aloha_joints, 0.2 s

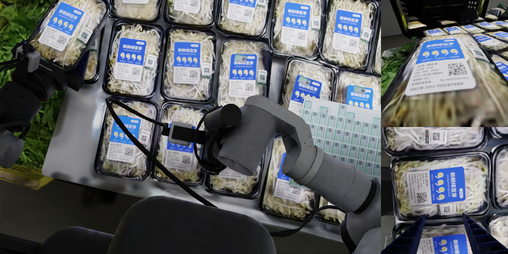R joints -51 -35 55 -112 -57 85 -107, 289 -11 86, 0 32 -95, 100 3 1, 66. L joints 2 58 -27 -90 54 -18 93, 448 341 99, 93 -27 -26, -28 -96 0, 103. Camera 143 -12 1122, 17 4 -98, 21 -98 0
[0.040, 1.015, -0.475, -1.563, 0.949, -0.309, 1.618, 0.99, -0.885, -0.605, 0.952, -1.951, -0.988, 1.485, -1.867, 0.64]

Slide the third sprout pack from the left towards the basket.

[0.040, 1.015, -0.475, -1.563, 0.949, -0.309, 1.618, 1.00, -0.876, -0.600, 0.962, -1.933, -0.976, 1.470, -1.876, 0.64]
